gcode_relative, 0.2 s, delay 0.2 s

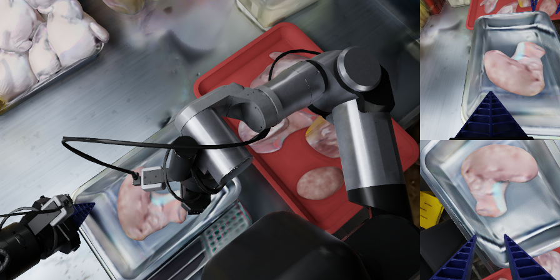R 291 -35 227, 4 26 -96, 84 -53 -11, 45. L 403 149 218, 13 -77 -63, -99 -6 -13, 0. Camera 141 23 1026, 26 -20 -94, -61 -79 0

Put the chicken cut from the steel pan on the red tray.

T1 G91 G1 X-1.1 Y-0.1 Z-11.4 A-0.2 B-0.9 C0.1 S44.3
T2 G91 G1 X-1.8 Y-1.5 Z-10.8 A0.5 B0.5 C-0.2 S0.0
